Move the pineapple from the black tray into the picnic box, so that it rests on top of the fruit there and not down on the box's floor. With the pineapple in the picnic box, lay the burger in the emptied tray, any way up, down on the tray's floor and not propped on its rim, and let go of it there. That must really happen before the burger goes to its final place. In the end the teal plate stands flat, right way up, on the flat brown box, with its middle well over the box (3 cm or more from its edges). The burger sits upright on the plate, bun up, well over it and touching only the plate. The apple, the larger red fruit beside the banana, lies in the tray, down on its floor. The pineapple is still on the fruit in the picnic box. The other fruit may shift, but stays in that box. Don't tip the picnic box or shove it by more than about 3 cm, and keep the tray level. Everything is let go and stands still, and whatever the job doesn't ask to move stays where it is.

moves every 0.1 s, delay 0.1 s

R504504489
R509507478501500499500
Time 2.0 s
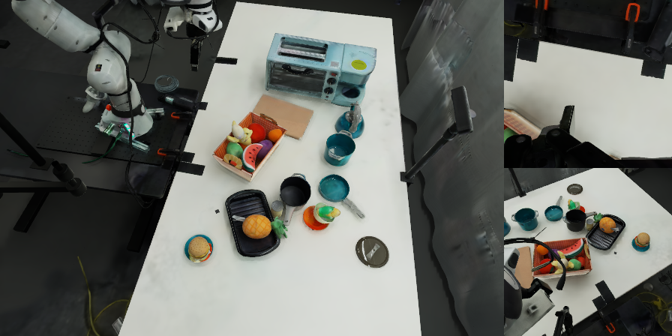C556 R450702496483598489497511599088e344613486

R514511466
R518514457501500498500
R520515454
R520516454501499499500
R520515455
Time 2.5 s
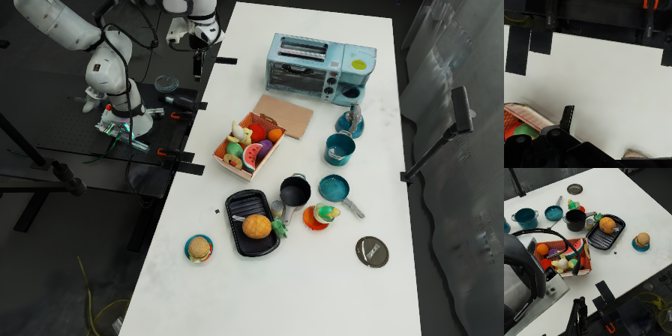C556 R454706484485598490500510599088e347612487

R520515455501499499500
R520515455
R521514455501498499500
R521513455501498499500
R522512454501498499500
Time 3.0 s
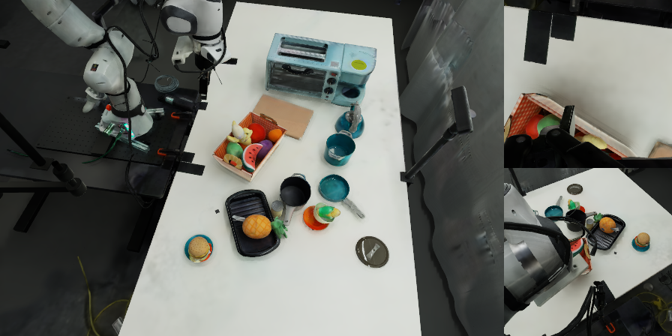C556 R461712467487599492501509600088e356608486

R523511454501499499500
R523511453
R524512453501499499500
R524512452
R524512452501498499500
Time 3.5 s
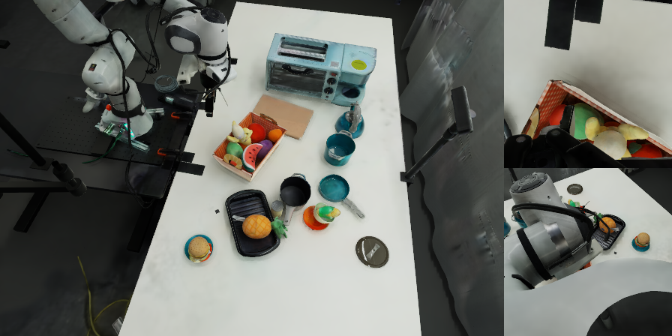C556 R467717454489599493502507600088e366606484

R524512451
R524513451500498499500
R524513450
R523513450500499499500
R523513450
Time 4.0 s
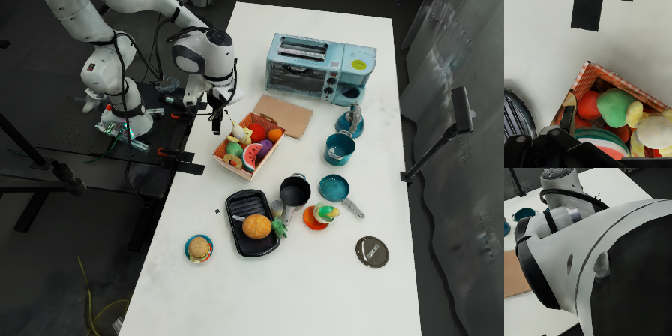C556 R475723437491600495502505600088e379605479

R523513450
R524513451501499499500
R524513452
R525513453502499498500
R525514453502499498500
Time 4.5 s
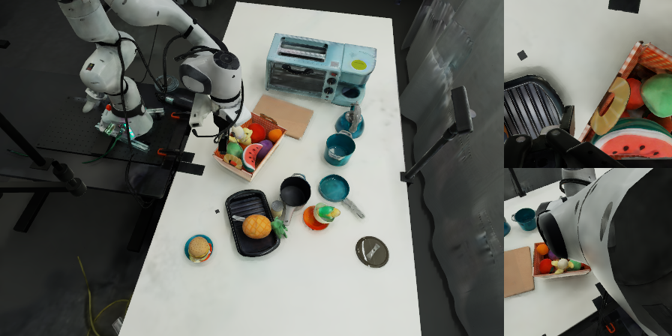C556 R481727422492600495503505600088e391606474

R526514453502499498500
R526514453502499498500
R526514453502499498500
R526514453
R525514452501499497500
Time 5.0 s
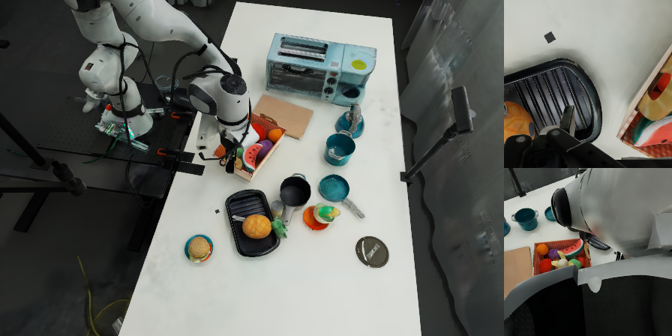C556 R488733405494600497503503600088e405611468

R526514452501500497500
R525514451502500497500
R525514451
R525514451
R525514452502499498500
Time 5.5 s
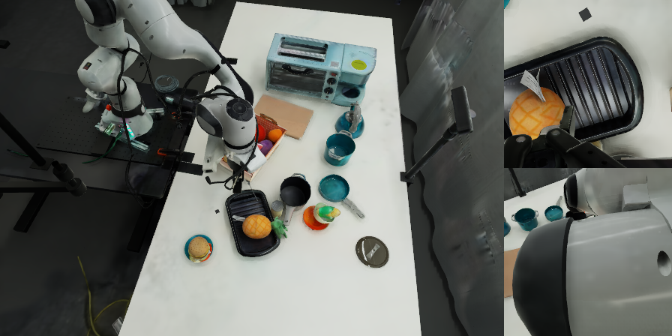C556 R495737390497600498505502600088e416617461

R525514455502499498500
R519509467502499499500
R518508471503499499500
R517507476503499499500
R516506477503498498500
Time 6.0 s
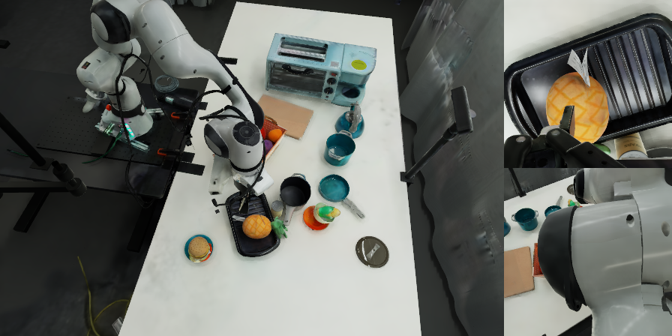C556 R500743377498600498505502600088e424625454

R514505480503498498500
R512506484503498499500
R511506487503499499500
R510505490503499499500
R510505491503499499500
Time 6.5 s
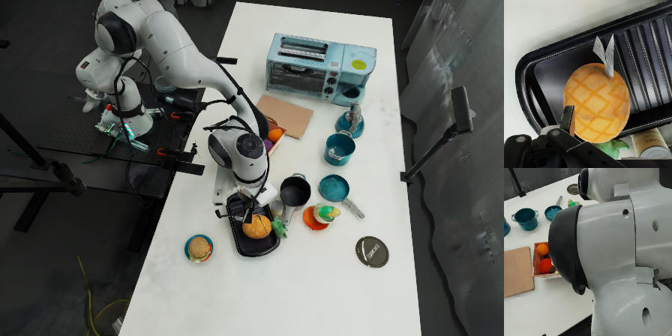C556 R503746370499600499505502600088e428630450

R509504491502498499500
R508504491502498499500
R508504492502498499500
R507502494502498499500
R507501495503499499500
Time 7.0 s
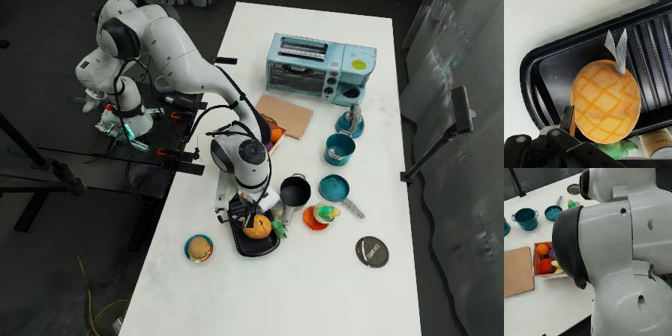C556 R505748368499600498505502600088e430632448

R506499497503499499500
R505498498503499499500
R505497498
R505497499
R504498498
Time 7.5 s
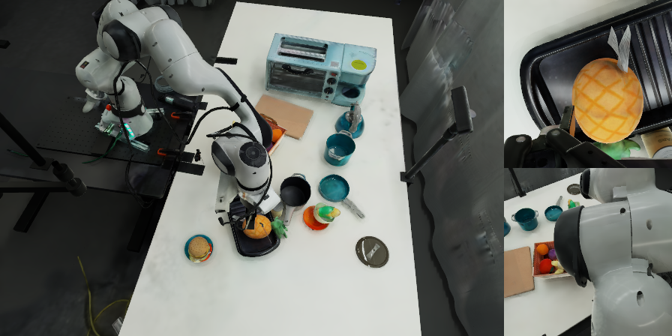C556 R505748367499600500505500600088e430633447

R503500498
hold
hold
hold
hold
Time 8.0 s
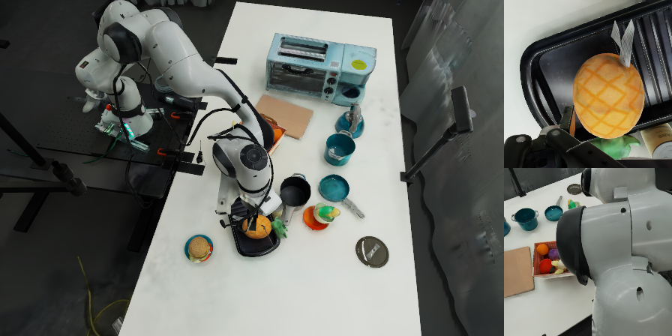C556 R506748367500600501504499600088e431635446

hold
R499498501
R499498501
R499498501
R499498501
R499498501
R499498501
R499498501
R499498501
R499498501
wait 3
R503503497499498500500
R507508494499497500500
R510515492499496500500
R512521490499496500500
R511529490499496500500
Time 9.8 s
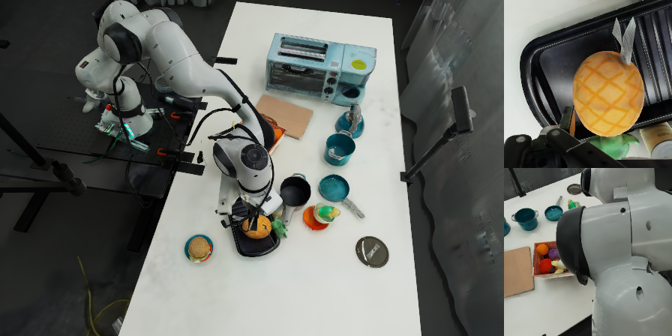C556 R507748367500600501502499600088e431635446

R509535490
R508538489
R508538489
R508530490
R508527491
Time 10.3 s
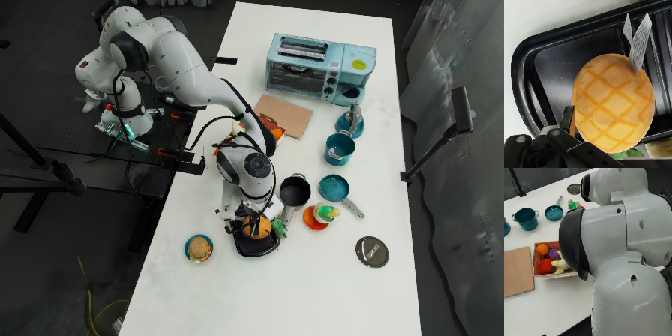C556 R508757366498600501500499600088e434640444

R508524492
R508523492
R507520492
R507519492
R507519492
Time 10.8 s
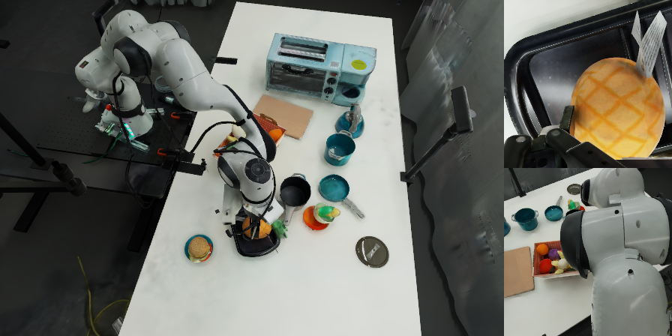C556 R508763366498600501500499600088e435642443

R507519492
R507520492
R507521493
R507519493
R507516493
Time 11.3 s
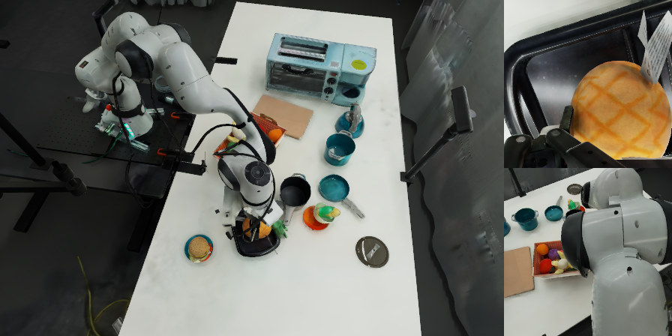C556 R508766366498600501500499600088e436644442

R507513492
R507511492
R507510493
R506510494
R504508496
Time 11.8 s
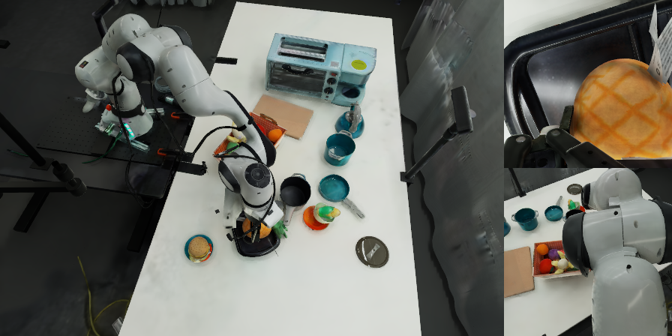C556 R509768365499600501500499600088e436645441

R503504498
hold
R500498500
R499497501
R499498501
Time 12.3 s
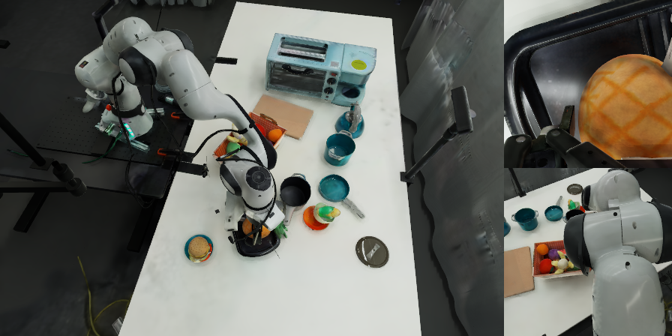C556 R510770364500600500499500600088e437648440

R498498502
R498498502
R498498502
R498498502
R498498502
R498498502
R498498502
R498498502
R498498502
R498498502
R498498502
R498499502
R498499502
R498500502
R498500502
hold
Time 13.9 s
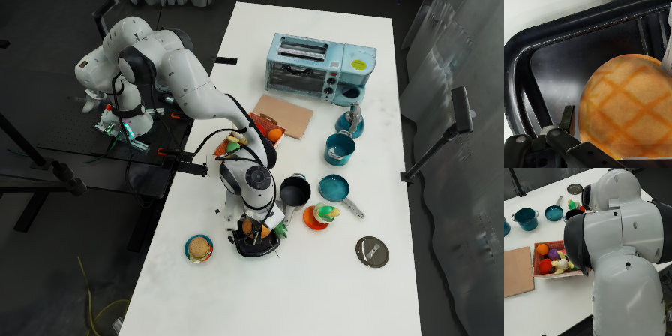C556 R510769364500600500499500600088e437647440

hold
hold
hold
hold
R501500500500500500460
R501500500500500500460
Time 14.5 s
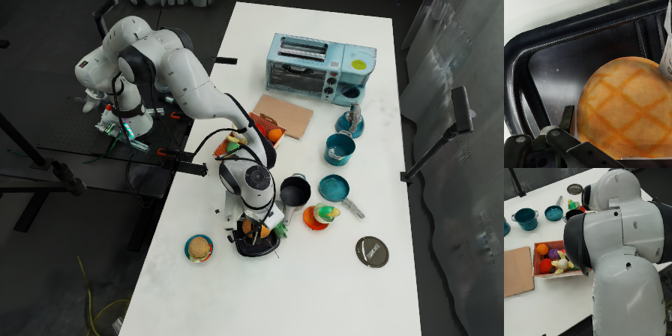C556 R510769364500600500499500600087e437647441

R501500500500500500460
R501500500500500500460
R500501500500500500460
R500501500500500500460
R500501500500500500460
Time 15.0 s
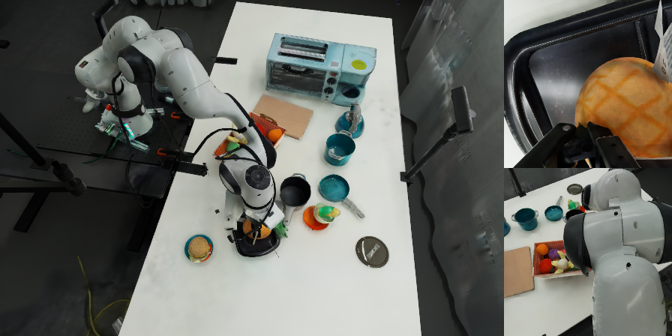C556 R510769364500600500499500600040e437647441

R500501499500500500460
R500501499500500500460
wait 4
R492493499
R484486498
R475474499
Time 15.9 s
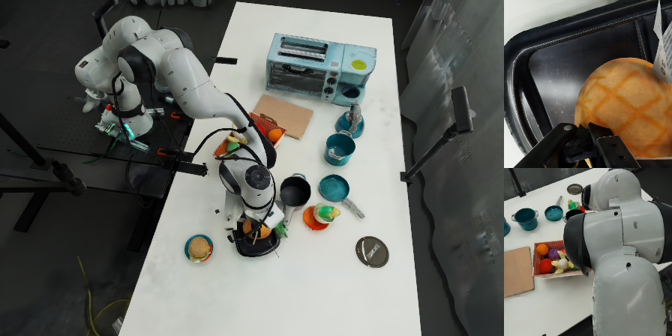C556 R509769364500600500499500600040e436645441

R468463500
R471451510
R476442521
R481446535500497501490
R483453544500494502490
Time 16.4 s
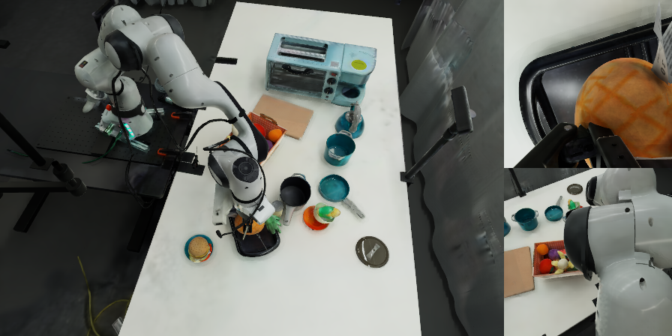C556 R502756365501600501500499600040e430636444

R484463548499493502490
R484470548498493502490
R485480535498495502490
R486480532497496501490
R487479532497496501490
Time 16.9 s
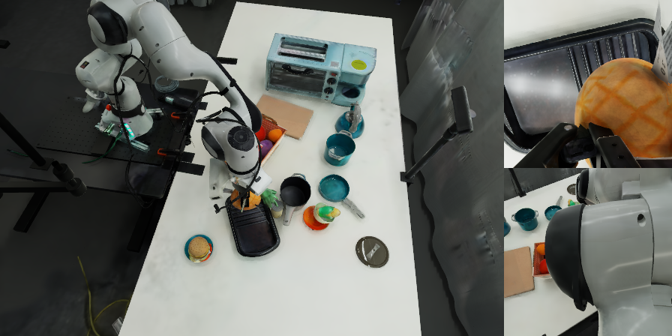C556 R499745382500600504492496600040e422623453

R490482523496497501490
R491479527496496500490
R491476531496496500490
R492480524496498500490
R492477528496498500490
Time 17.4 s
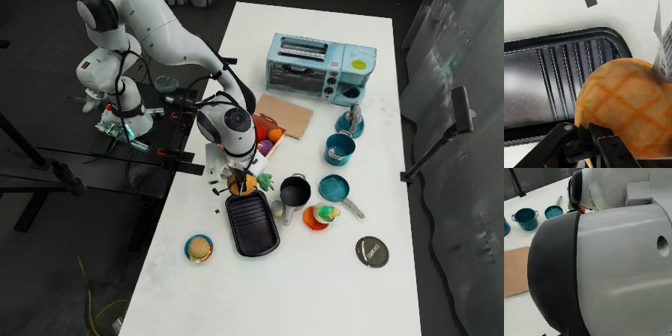C556 R495739393499600504486496599040e416617459

R491476531496498500490
R492480524496499500490
R492479529496498500490
R490479533496497500490
R490480538496497500490
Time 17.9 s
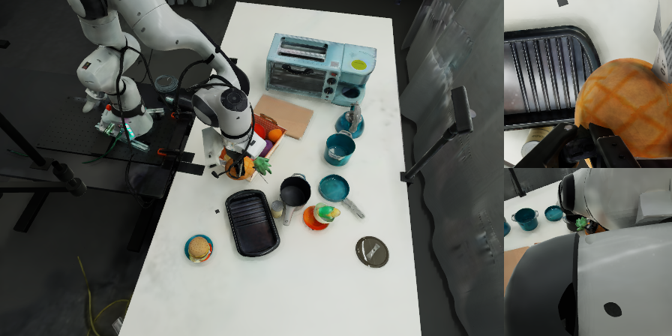C556 R493733406500600504479496598039e407612466

R489481542496497500490
R488484544496497500490
R488487542496497500490
R491490528496499499490
R493497522496499499490
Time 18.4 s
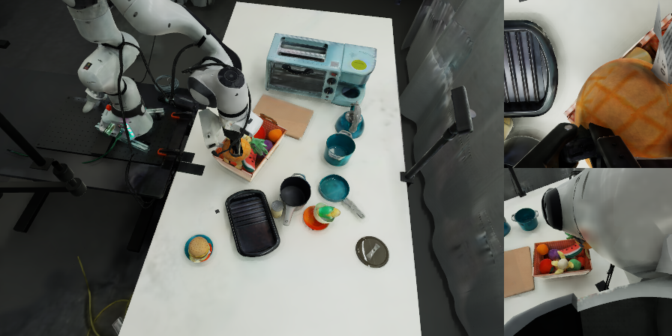C556 R489730421499600504473496596039e399608471

R495502516496500499490
R497505514495500499490
R499504511495500499490
R501504506495501498490
R502503502496501498490
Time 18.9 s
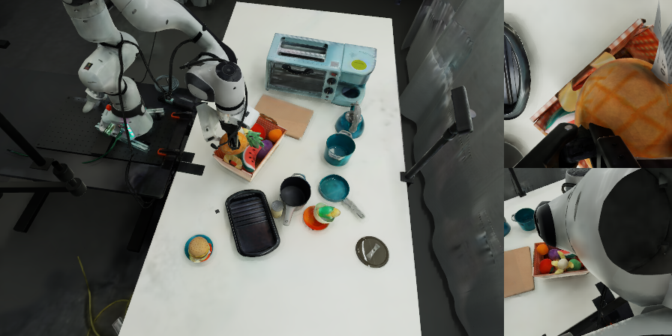C556 R486734429498600504470495595039e396607474

R502502499496502498490
R503502498496502498490
R505503497496502498490
R506504498496502498490
R506505498496502498490
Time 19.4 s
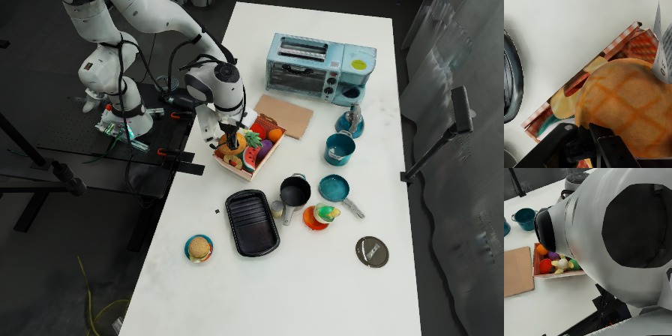C556 R485736430498600504470495595039e396607474

R507503497496502498490
R507502496496502499490
R508500496496502499490
R509499495496502499490
R509499495496502499490
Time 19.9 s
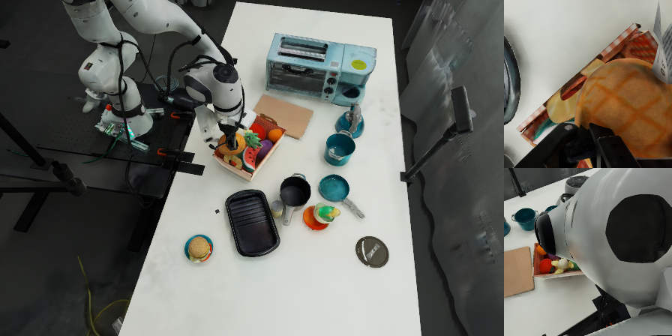C556 R485738431498600504470496595039e396607474

R508499494496502499490
R507499495497502499490
R505500496
R503500497
R502501498
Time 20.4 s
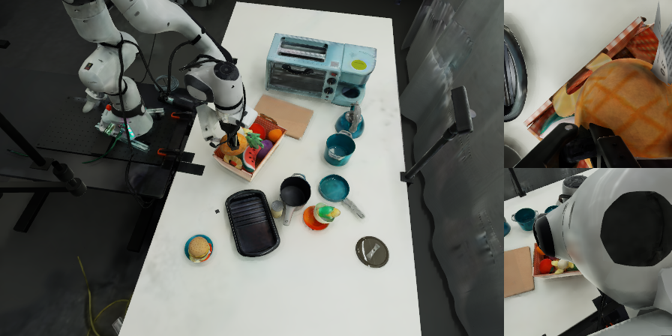C556 R486737430500600501471499596039e397607474

R502501498
R502501498
R502501499
R501500499
hold
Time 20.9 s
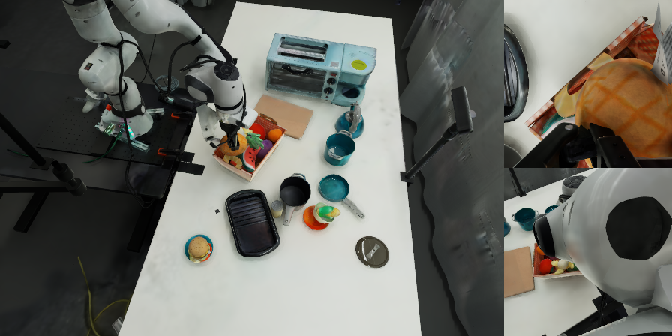C556 R487737430500600501471499596039e397607474

hold
hold
R500502500
R501506500
R501509500
R502510500
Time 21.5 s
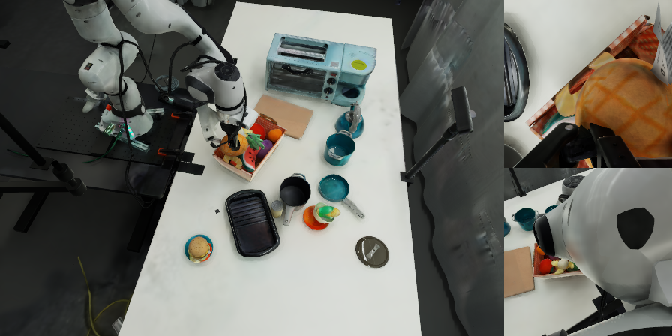C556 R487738430500600501471499596039e398608474

R502510500
R502510500
R502509500
R502507500
R501507501
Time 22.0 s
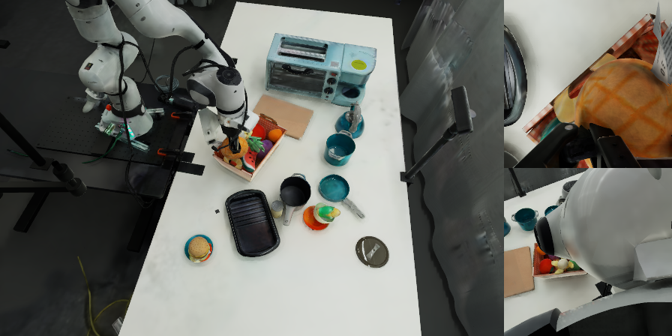C556 R487742430499600500471499596039e400608473

R501508501
R501507501
R500508501
R500509502
R500507502
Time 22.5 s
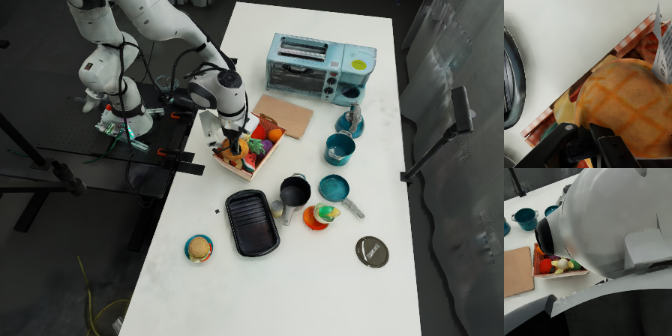C556 R488745429499600500471500596039e403609472

R500508502
R499509502
R499508502
R499510503
R499511503
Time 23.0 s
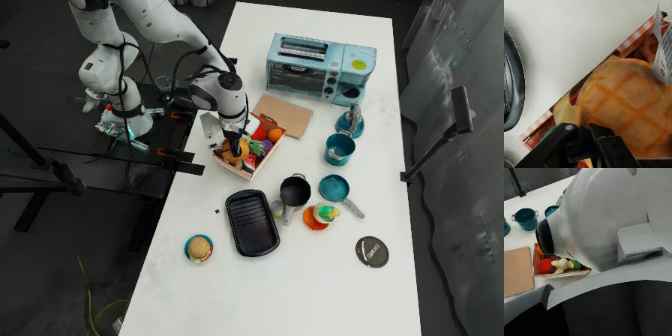C556 R488746429499600500471500596039e404610471

R498511503
R498510503501501499540
R500500500500500500540
R500500500500500500540
R500500500500500500540
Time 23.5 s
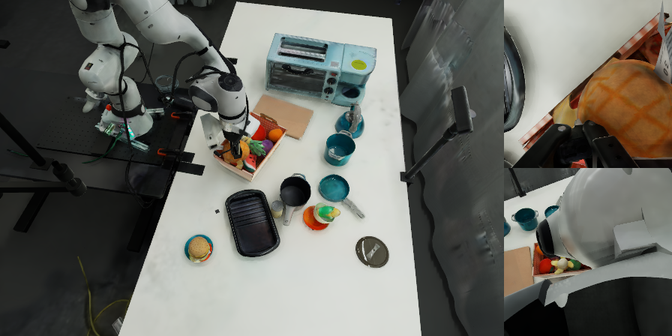C556 R488747429499600499471500596058e405610471

R500500500500500500530
R500500500500500500518
R499500500500500500507
hold
hold
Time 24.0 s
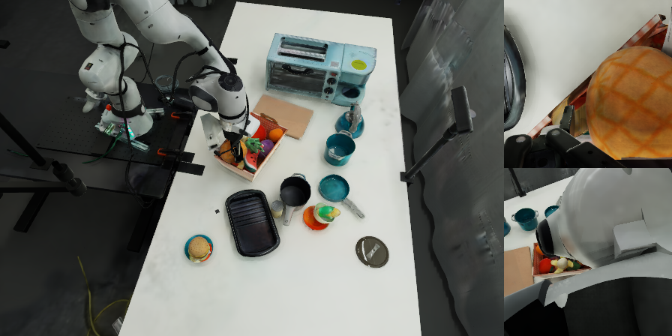C556 R489747429500600499471501596088e405610471

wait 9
R499491501
R499481501
R498464498
R497448495
R491446483
R486452472
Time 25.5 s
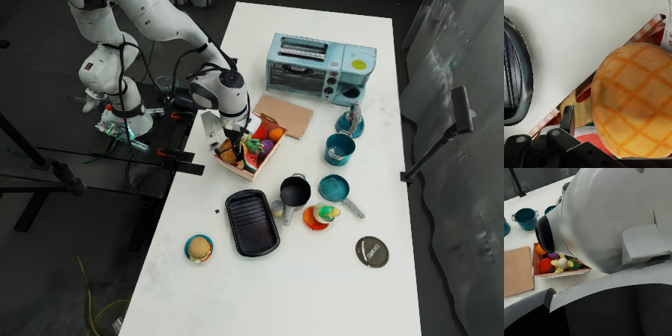C556 R489741427499600499471501596088e402609472

R485467477
R483482472
R483492468
R482498462502498501500
R483501457
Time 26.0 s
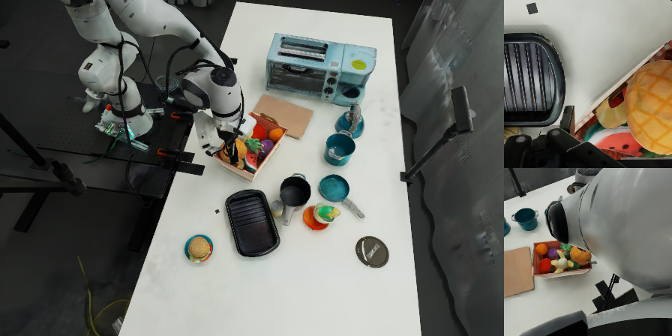C556 R484733415500600498473502596088e397608471

R485505455502498501500
R487508456502498501500
R490511457502498500500
R491512457503498500500
R493512456503498499500
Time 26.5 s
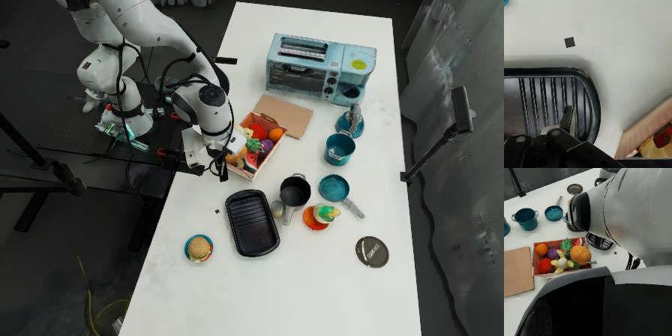C556 R477735400498600498473502596088e400609467

R494512455503498498500
R494512454502498498500
R494513454502498498500
R494513454502499498500
R494513454502499498500
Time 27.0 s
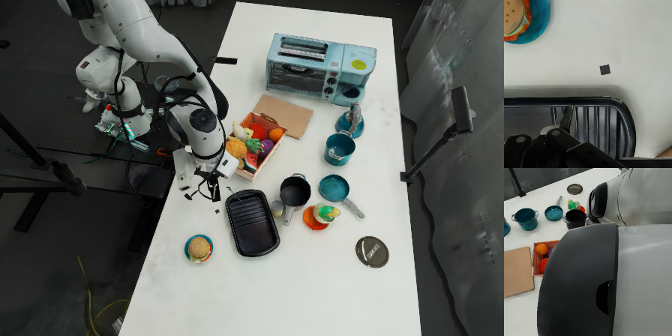C556 R472739383497600498473501596088e406613461

R494513453502499498500
R494513453502498497500
R494513454502498497500
R494513454503498497500
R493513454503499498500
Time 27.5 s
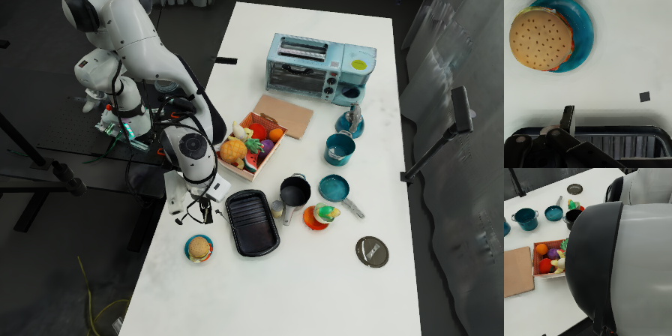C556 R467745365498600498473501596088e412618452

R494513455503499498500
R498510468503499498500
R499509472503498498500
R500508476504498497500
R500507478504498497500
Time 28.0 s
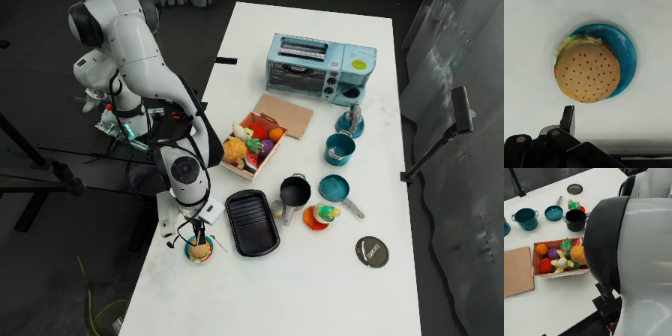C556 R464749352497600497473502596088e415624445

R500505481504498497500
R501506484504499497500
R503507488504499497500
R504507491504498497500
R504507492504498496500
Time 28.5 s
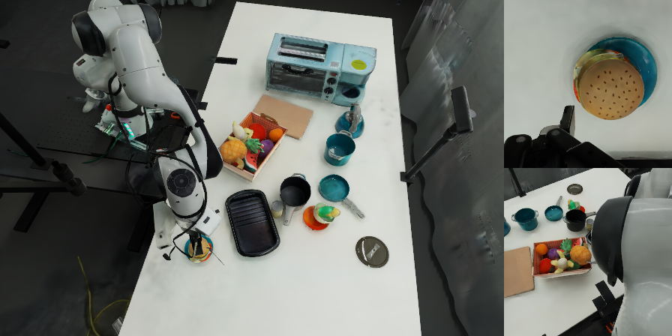C556 R462751346496600498474501596088e417627441

R504507493504498496500
R504506492504499496500
R504506492503499496500
R505504495503498496500
R506503497503498496500
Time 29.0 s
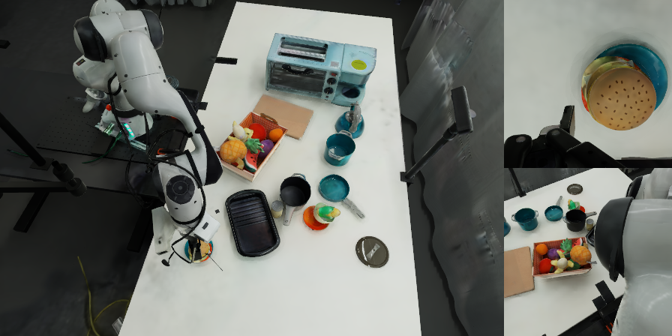C556 R461753343496600498474501596088e418629439

R507501499503498496500
R507500499503499496500
R507500499503499496500
R506500499503499496500
R504500499503499497500
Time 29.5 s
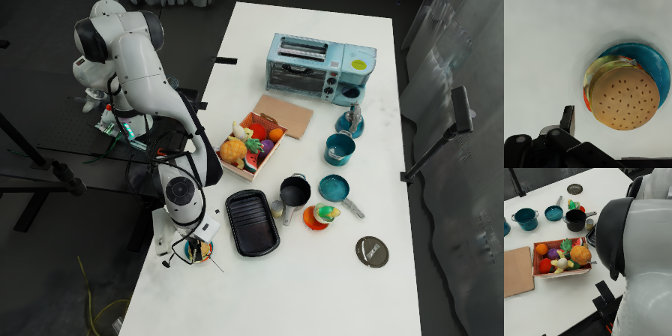C556 R462754343497600498473501596088e418630438

R502500500502499498500
hold
hold
hold
hold
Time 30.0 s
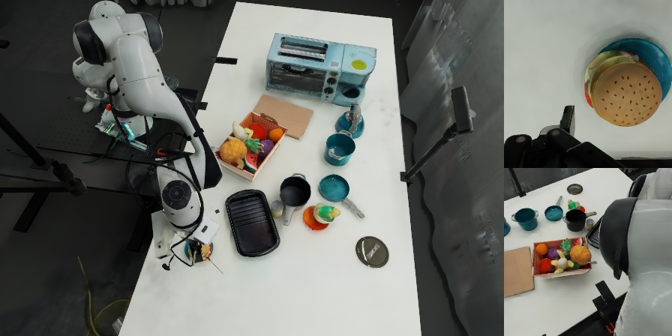C556 R462754343500600500472499596088e417631437

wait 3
R500507503
R501514505
R501522506
R501527506
R501529503
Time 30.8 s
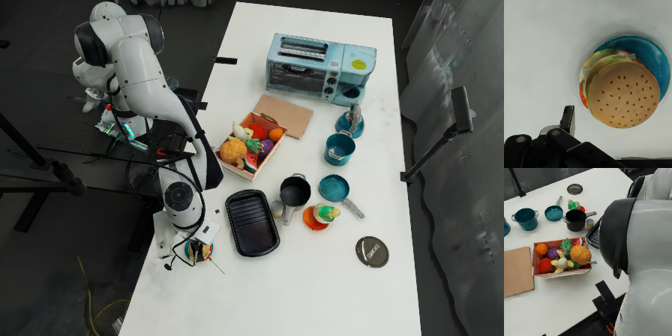C556 R463757344499600502472498596088e418632436

R500526501
R499522500
R499514499
R499510499
R500508499
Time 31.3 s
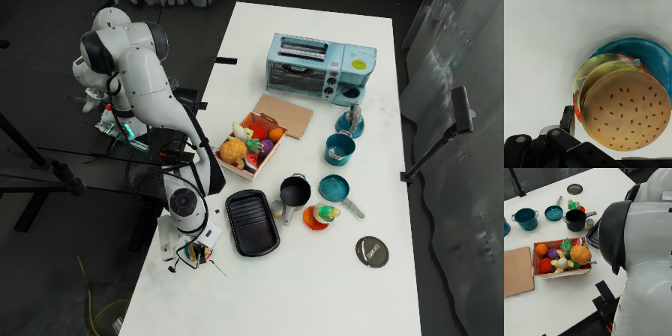C556 R463766345498600502472497596088e421635434

R500509499
R500510498
R500512498
R499511498
R500508498
